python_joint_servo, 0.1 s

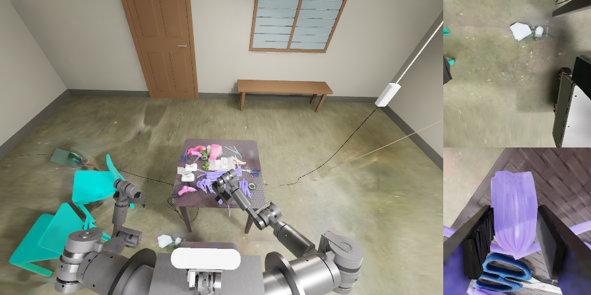R joints 152 -102 -106 -34 -3 98 -96, 519 -50 45, 10 -6 -99, 75 66 4, 31. L joints 56 72 -86 -107 -14 140 -21, 426 533 120, 5 1 -100, -1 -100 -1, 96. Camera -127 -32 1306, 68 0 -73, 1 -100 2
right.servo_j([2.653, -1.787, -1.857, -0.594, -0.058, 1.704, -1.681])
right.gripper.move(0.031)
left.servo_j([0.973, 1.264, -1.503, -1.876, -0.240, 2.443, -0.366])
left.gripper.move(0.096)

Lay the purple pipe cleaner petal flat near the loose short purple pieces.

right.servo_j([2.662, -1.802, -1.884, -0.572, -0.052, 1.668, -1.761])
right.gripper.move(0.028)
